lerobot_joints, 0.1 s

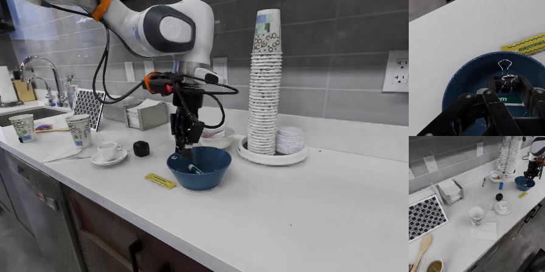R joints -16 19 -3 -107 0 114 3, 537 -186 102, -21 5 -98, 36 93 -2, 32. Camera 140 -564 334, 75 57 -34, 59 -80 -5
{"j1.pos": -16.2, "j2.pos": 19.1, "j3.pos": -2.8, "j4.pos": -107.1, "j5.pos": -0.5, "j6.pos": 113.9, "j7.pos": 2.7, "grip.pos": 37}

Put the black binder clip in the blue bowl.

{"j1.pos": -16.4, "j2.pos": 20.4, "j3.pos": -2.5, "j4.pos": -105.1, "j5.pos": 1.0, "j6.pos": 113.9, "j7.pos": 2.1, "grip.pos": 0}
